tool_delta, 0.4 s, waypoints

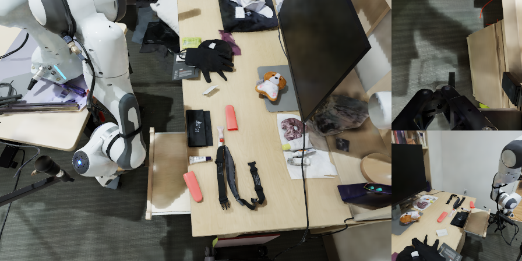R -229 1014 354, 32 89 31, 95 -31 -8, 60. Camera 919, 0 89 45, 100 0 0

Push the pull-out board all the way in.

R497576540448496495500
